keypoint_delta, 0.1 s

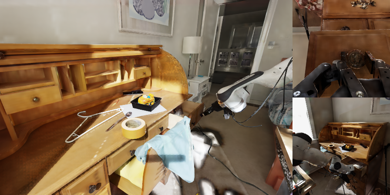R 450 518 967, -54 72 44, -64 -2 -77, 33. Camera 585, -1 35 94, 100 2 0

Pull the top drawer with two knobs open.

R524498478529502531479505468
